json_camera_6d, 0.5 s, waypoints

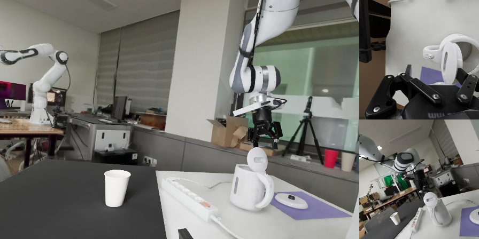R 338 124 796, 0 97 -25, -43 23 87, 88. Camera 357, 13 -99 -4
{"arm": {"position": [0.338, 0.124, 0.796], "rotation": [-0.902, -0.106, -0.418, -0.431, 0.225, 0.874], "gripper": 0.088}}

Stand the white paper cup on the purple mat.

{"arm": {"position": [0.336, 0.092, 0.805], "rotation": [-0.903, -0.104, -0.417, -0.430, 0.226, 0.874], "gripper": 0.088}}
